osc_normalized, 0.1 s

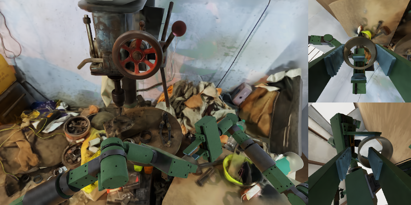R 412 63 429, -58 81 0, -40 -29 -87, 32. L 392 76 409, 13 -78 -62, 71 51 -49, 54. Camera 110 236 918, 77 -11 -63, -10 -99 4

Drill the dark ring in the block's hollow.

[0.034, -0.053, 0.033, 0.012, 0.006, -0.025, 0.27, 0.004, 0.002, -0.007, 0.000, 0.000, 0.000, 0.67]
